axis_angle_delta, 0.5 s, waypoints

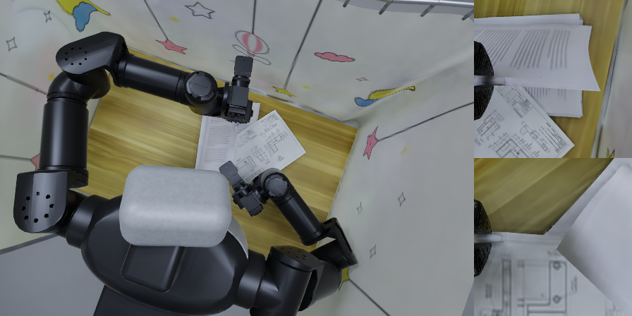R 139 -114 33, 5 8 -100, 81 -58 -1, 9. L 357 -15 199, 0 0 -100, 19 -98 0, 9. Camera 176 -77 1125, 7 2 -100, 33 -94 0

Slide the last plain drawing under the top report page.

right position: 1.0 0.7 0.0; rotation: -0.01 -0.01 1.00 21.7; gripper: 0.0
left position: 0.0 0.0 0.0; gripper: 0.0
